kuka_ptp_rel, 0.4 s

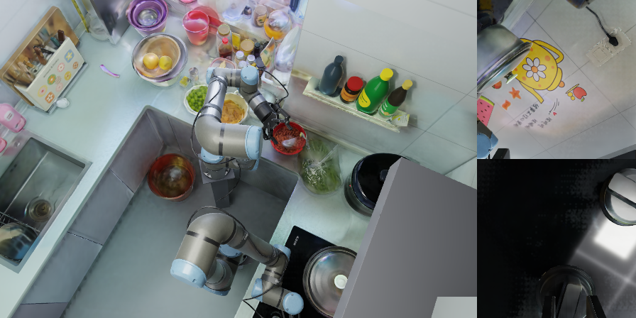R joints -123 -81 -147 -42 92 64, 180 -479 43, 0 0 -100, -99 12 0, 25. L joints -18 -77 -128 -155 51 42, 307 169 329, 39 -92 0, 68 29 67, 88. Camera -15 -418 1824, 7 33 -94, 98 -20 0

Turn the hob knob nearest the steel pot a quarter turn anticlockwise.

R: PTP_REL {A1 -0.08, A2 4.41, A3 1.69, A4 -6.22, A5 0.02, A6 -0.05}
R: GRIP(65.9)
